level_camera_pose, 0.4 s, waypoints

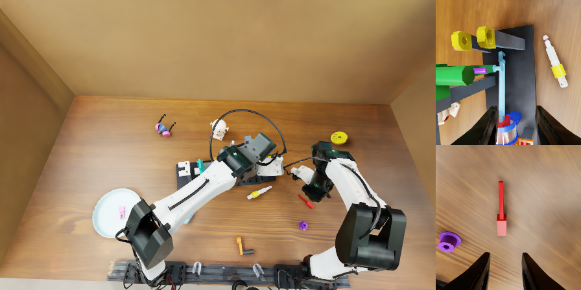R 356 816 238, 15 98 -16, 77 -2 64, 29. L 121 703 299, 32 89 33, 7 32 -94, 33. Camera 895, 0 87 49, 100 0 0
R589704310515598484577498564029 L530676325532589533507532406033

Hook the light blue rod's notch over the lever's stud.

R590707307517597480576500565030 L526692325507584555504554416034
